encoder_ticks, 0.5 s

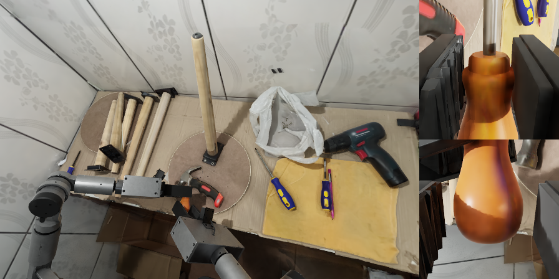R joints 143 -100 -88 -74 35 66 45, 497 66 126, 43 74 -51, 0 -57 -82, 43. L joints 31 98 -98 -70 -47 84 -42, 542 79 125, 17 -80 -57, 3 -57 82, 22. Camera 492 -126 681, 35 28 -90, 21 -95 -21
3671,906,1052,1207,2450,2801,2563,43,2398,3160,929,1250,1509,3007,1568,22

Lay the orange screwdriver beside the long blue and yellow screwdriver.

3660,984,1066,1086,2483,2952,2597,41,2401,3087,924,1180,1482,3123,1536,0
